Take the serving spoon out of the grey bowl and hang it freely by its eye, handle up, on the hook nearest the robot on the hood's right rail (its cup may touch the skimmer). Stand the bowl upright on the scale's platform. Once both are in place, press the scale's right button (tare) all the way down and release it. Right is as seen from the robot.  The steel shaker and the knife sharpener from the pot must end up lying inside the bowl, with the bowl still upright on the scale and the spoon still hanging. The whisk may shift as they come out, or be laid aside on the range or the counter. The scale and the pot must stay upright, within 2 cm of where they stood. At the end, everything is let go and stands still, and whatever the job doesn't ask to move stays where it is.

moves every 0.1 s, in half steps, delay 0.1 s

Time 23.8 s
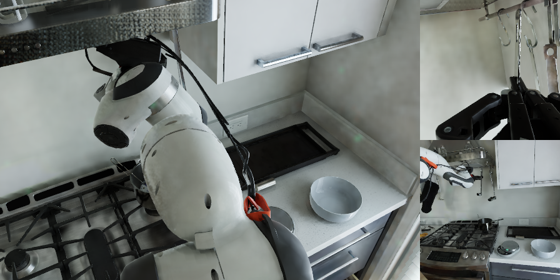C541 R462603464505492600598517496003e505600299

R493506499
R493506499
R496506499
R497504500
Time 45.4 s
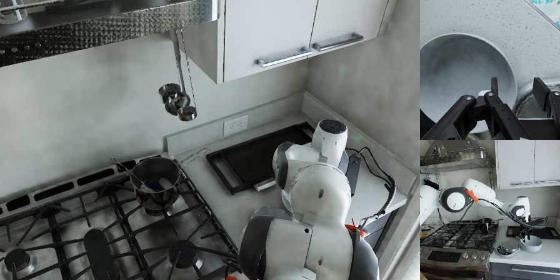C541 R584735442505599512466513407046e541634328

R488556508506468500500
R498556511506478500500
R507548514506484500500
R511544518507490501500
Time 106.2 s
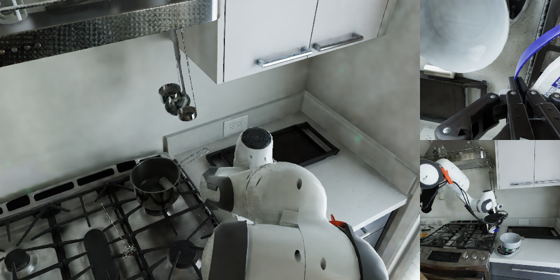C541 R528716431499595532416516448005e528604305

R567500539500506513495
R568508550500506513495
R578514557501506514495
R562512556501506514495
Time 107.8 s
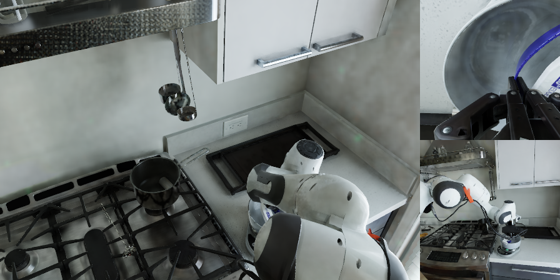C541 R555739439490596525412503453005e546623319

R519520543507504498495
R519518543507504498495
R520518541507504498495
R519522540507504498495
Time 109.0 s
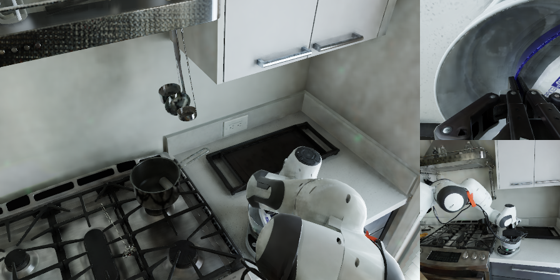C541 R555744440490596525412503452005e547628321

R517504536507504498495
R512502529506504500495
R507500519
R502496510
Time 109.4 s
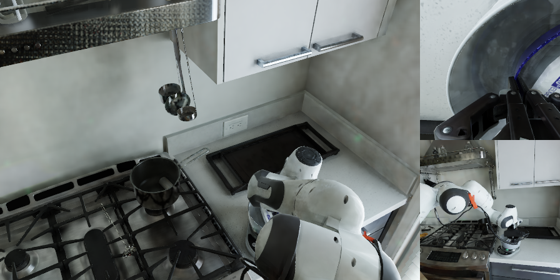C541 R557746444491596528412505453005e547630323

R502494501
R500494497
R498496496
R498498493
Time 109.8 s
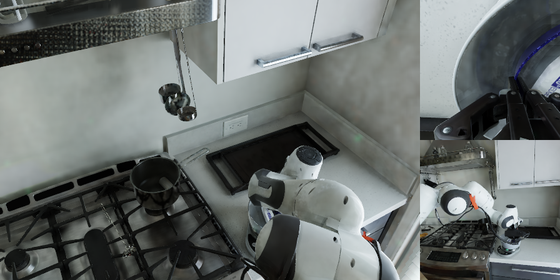C541 R557745445491596528411505454005e547631324

R498498493
R498498493
R498498493
R498498493
R498498493
R498498493
R498498493
R498498493
R498498493
R498496496
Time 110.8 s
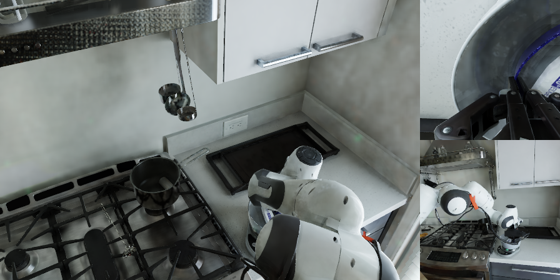C541 R557746445491596528411505454005e547631323

R500496497
R500496497
hold
hold
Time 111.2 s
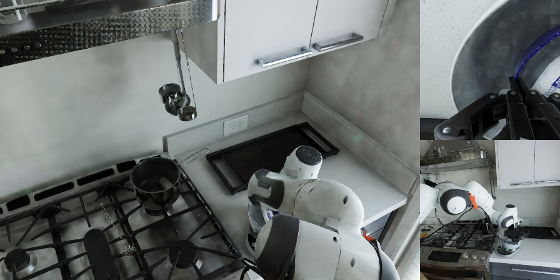C541 R557745445491596528411505454005e547630323

hold
hold
hold
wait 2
R499500502500500500514
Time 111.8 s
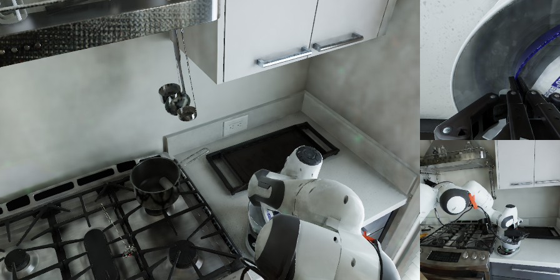C541 R557745444491596528411505454005e547630323

R499500502500500500509
R499500502500500500508
hold
hold
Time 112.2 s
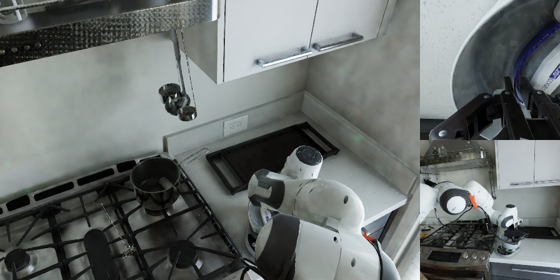C541 R557745444491596528411505454013e547630323

hold
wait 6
R501470498
R502438494
R496402483
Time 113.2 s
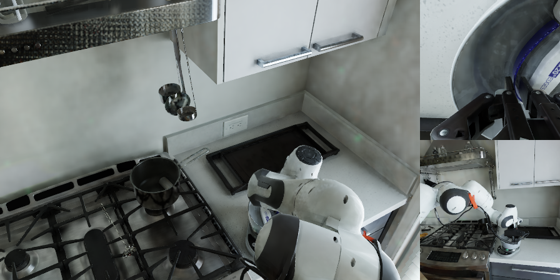C541 R557743445491595529411506455013e546628322

R489378470498498499500
R461376448498496496500
R435382431497494492500
R417412428495494490500
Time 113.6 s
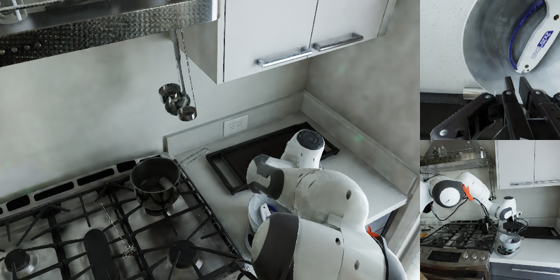C541 R554727445492595531412508454013e544621317

R410438430495494490500
R413456438496494489500
R443476453495496490500
R445484466499496489500
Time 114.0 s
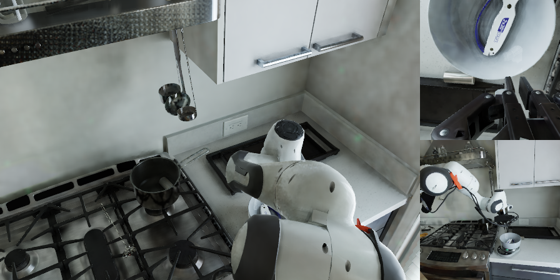C541 R538716437494595530413510451013e535610310

R441488473500496487500
R429490478502494486500
R445492484502496489500
R441490486504496490500
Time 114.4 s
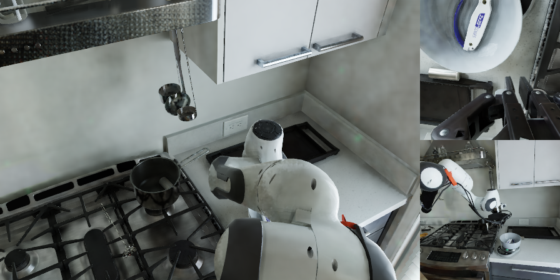C541 R529715434497596529415513449013e531606307

R440488487505496488500
R430488487505494485500
R445490490505494488500
R443490490505494488500
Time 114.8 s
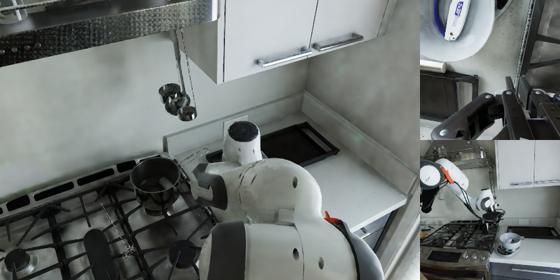C541 R516714432500595530417516447013e526604306

R441488492505496488500
R431488491505496485500
R447490494505496488500
R441490492505494488500
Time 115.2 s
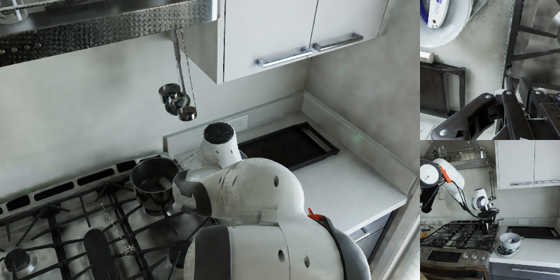C541 R504713430503595531418520446013e521603305

R441488492505494488500
R431488491505494485500
R447490494503496487500
R444490494503496487500
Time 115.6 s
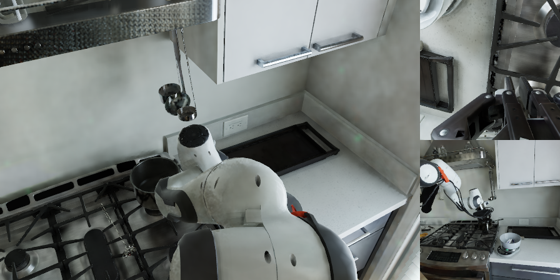C541 R493712429505594533421524444013e517603305

R441490494502496486500
R433488495502496486500
R450488499500496487500
R447488515500496487500
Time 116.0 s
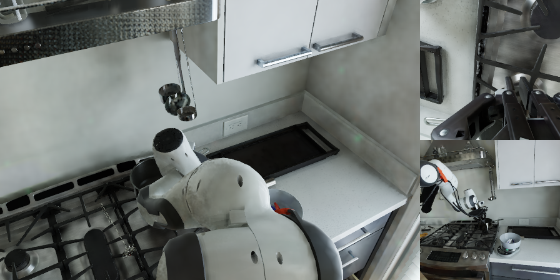C541 R481712427508594534423527442013e514602305

R445490530502496486500
R434494543502496486500
R448500542502498489500
R449512562501498490500
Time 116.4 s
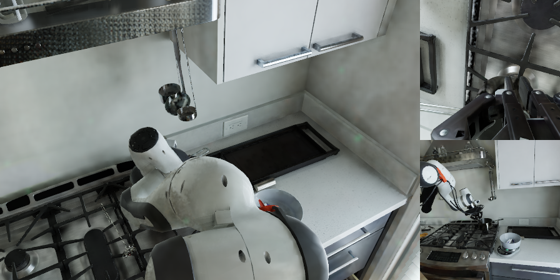C541 R472709427511593535425531441013e510604306

R455518580501498490500
R450522594501498490500
R462522584499498492500
R466526592501498493500
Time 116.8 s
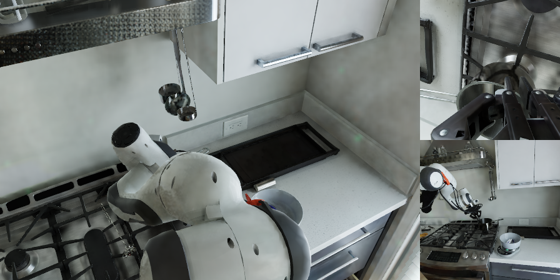C541 R464710434513592536427534440013e507609312

R475528600501500493500
R479526604501500493500
R481526595501500493500
R485526588501498493500
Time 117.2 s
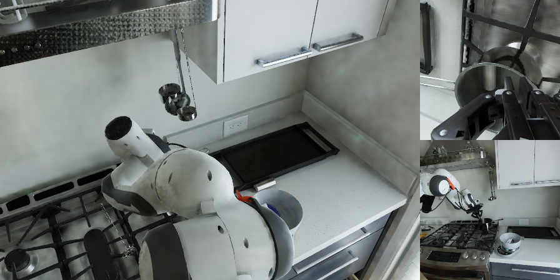C541 R460712444514592536427534441013e505616320

R489524577499498492500
R494522569499496492500
R497518561499496492500
R501518554499496492500
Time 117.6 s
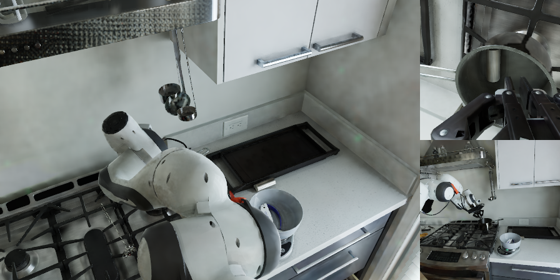C541 R457714450514592536427535441013e503623325

R505516549499496492500
R505516546499496492500
R505516544499496492500
R506516542499496492500
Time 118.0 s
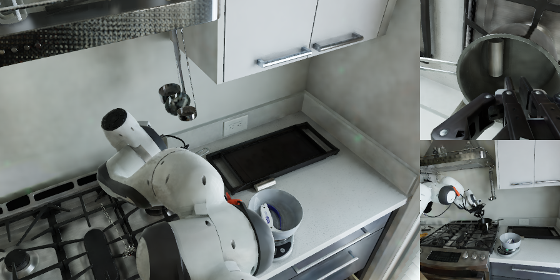C541 R456714455514592537427535441013e501627328

R508516536499496492500
R511516530499496492500
R513516525499496492500
R514514520498496493500
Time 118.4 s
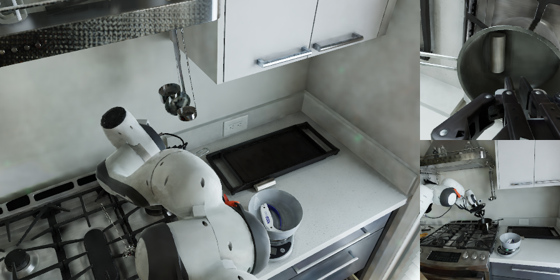C541 R455715457514592537427535441013e500630330

R516512519498496493500
R511510518500498494500
R507504517
R502500510
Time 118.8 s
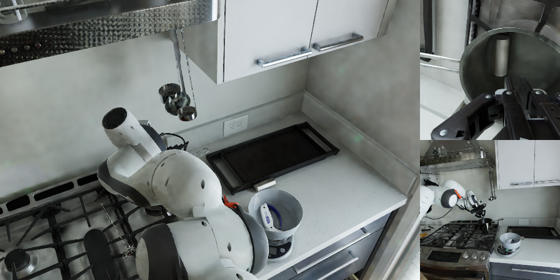C541 R457717458516592536429537440013e500632331

R499496504
R500494500
R500494497
R501496496
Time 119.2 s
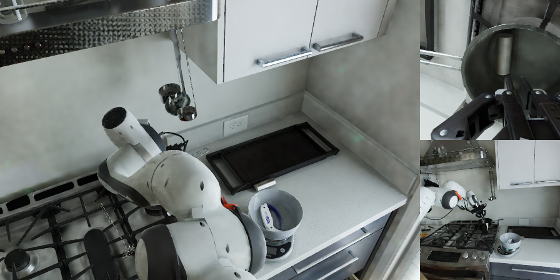C541 R456717460517591537430537440013e499634331

R501498496
R501500496
R501500496
R501500496
R501500496
R501500496
R501500496
R501500496
R501500496
R501500496
R501500496
R501500496
R501498496
R503498497
R501496498
R501496498
hold
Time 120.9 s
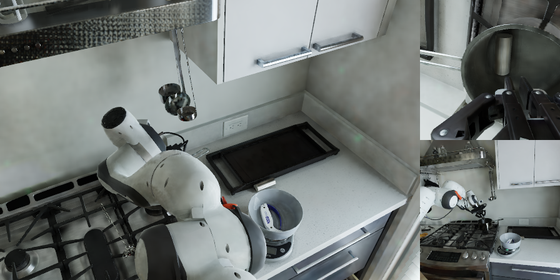C541 R456717460517591537430537440014e499633331

hold
hold
hold
hold
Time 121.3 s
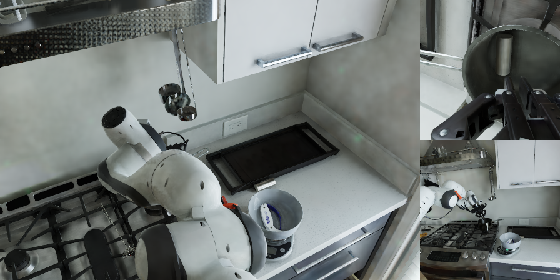C541 R457716459517591537430537440014e499633331

hold
R502528513501500498527
R508554528503500497527
R506552529504500495525
R507570543505500497516
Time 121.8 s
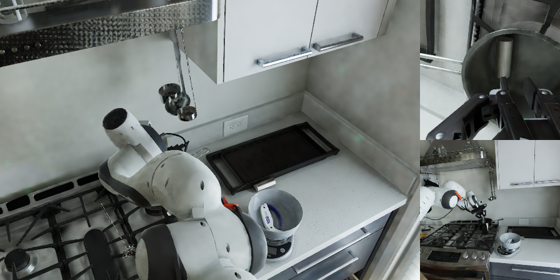C541 R458719459518592536430538439029e499634331

R502578559508500497508
R498570564510500498500
R497574568508500499500
R496570566510500501500
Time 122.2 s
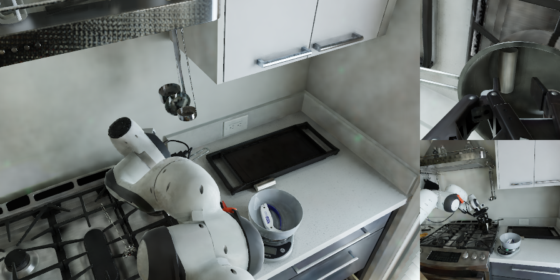C541 R461729462521591535431539440041e499641335

R496562563509498502500
R496558554507498501500
R494552547507496501500
R493544542508496499500
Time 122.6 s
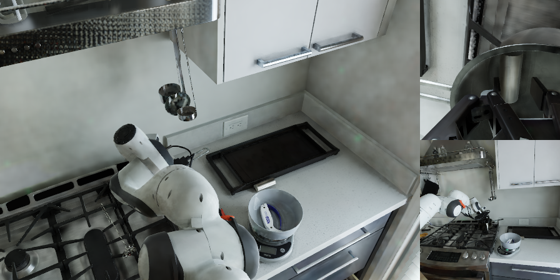C541 R462736466521591535429539441041e498648337

R493536536507494498500
R493534533507494498500
R493530533507494498500
R494530532507494498500
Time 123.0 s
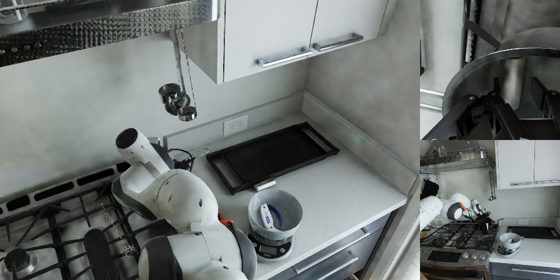C541 R463741467521591535429539441041e497653338

R494526532507494498500
R494526532506494500500
R495524533506494500500
R495520530506494500500
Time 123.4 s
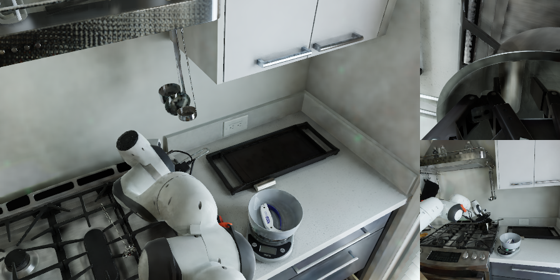C541 R463743468521591536429539441041e497655338

R495518527506494500500
R492514525506494500500
R492512525506494500500
R492512522506494500500
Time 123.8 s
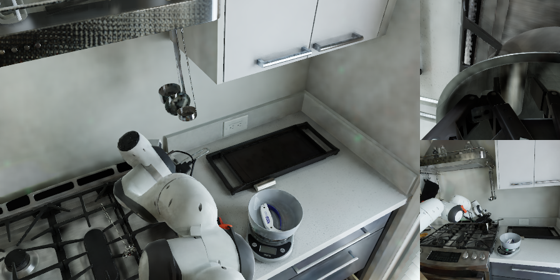C541 R463744469521591536429539441041e497657339

R492512522506494500500
R495510522506496500500
R497502521506498500500
R500496518
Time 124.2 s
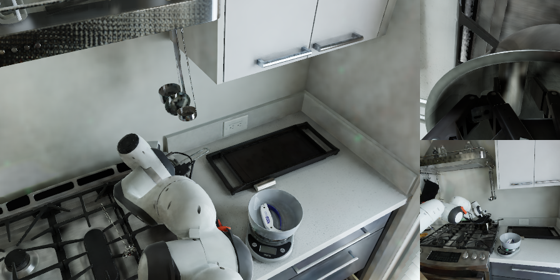C541 R462746470520591537431540440041e496659339

R502496513
R503496508
R503496503
R501496498
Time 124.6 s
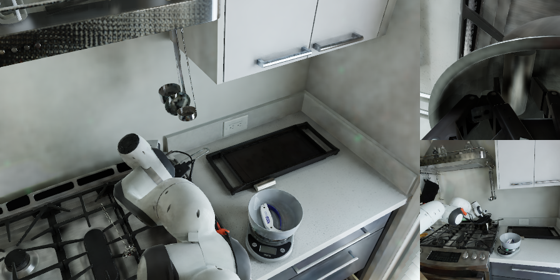C541 R462746472520590539431541441041e495662339

R500496497
R501496496
R501496496
R501496496
R501496496
R501496496
R501496496
R501496496
R501496496
R501496496
R501496496
R501498496
R501500496
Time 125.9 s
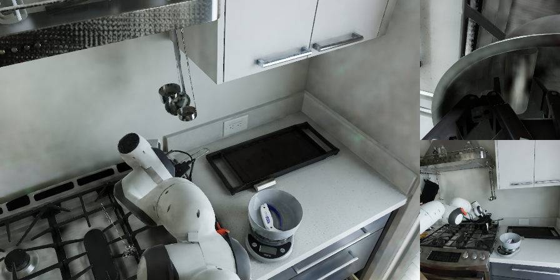C541 R462745472520590539431541441041e495662339

R503502497
hold
hold
hold
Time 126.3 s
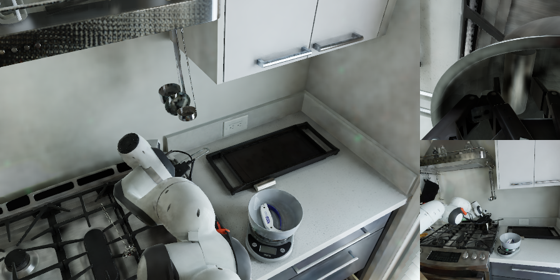C541 R462745471520590539431541440041e495661339

hold
hold
hold
R497500500500500500460
R497500500500500500460
